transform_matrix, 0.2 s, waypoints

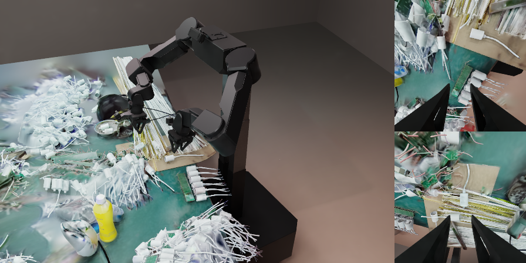R 454 -126 127, 5 13 -99, -7 -99 -14, 39. L 378 133 155, 19 -10 -98, -97 -16 -18, 39. Base. Camera 996 1412 1217, -40 -72 -56, -87 49 0
right matrix: 0.996 -0.072 0.054 0.454 -0.079 -0.988 0.135 -0.126 0.043 -0.138 -0.989 0.127; gripper: 0.039
left matrix: 0.141 -0.971 0.194 0.378 -0.982 -0.162 -0.099 0.133 0.127 -0.176 -0.976 0.155; gripper: 0.039
base: 0.000 0.000 0.000

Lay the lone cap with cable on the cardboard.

done
